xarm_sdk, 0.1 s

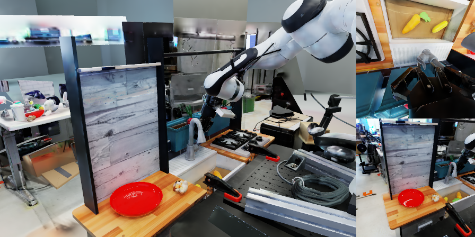R 689 -252 206, 22 30 -93, -11 95 28, 37. Camera 34 590 635, 65 -70 -30, -73 -68 0
arm.set_servo_cartesian([689.1, -252.3, 206.2, 163.4, 14.1, -177.3])
arm.set_gripper_position(361)

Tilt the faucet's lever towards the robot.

arm.set_servo_cartesian([691.5, -250.8, 200.1, 162.2, 13.6, -177.6])
arm.set_gripper_position(359)
